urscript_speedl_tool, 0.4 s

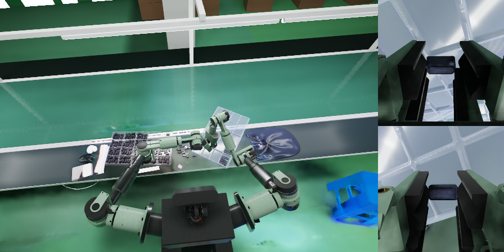R 123 1261 695, 0 100 8, 65 6 -76, 25. L 100 1269 680, 27 94 23, -64 0 76, 30. Camera 1361, -2 83 56, 100 3 0

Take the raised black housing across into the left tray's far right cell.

speedl(in_tool([0.000, 0.000, 0.000, 0.00, 0.00, 0.00]), a=5) # right
rq_move(182) # right
speedl(in_tool([0.000, -0.005, -0.001, 0.01, 0.00, 0.00]), a=5) # left
rq_move(188) # left
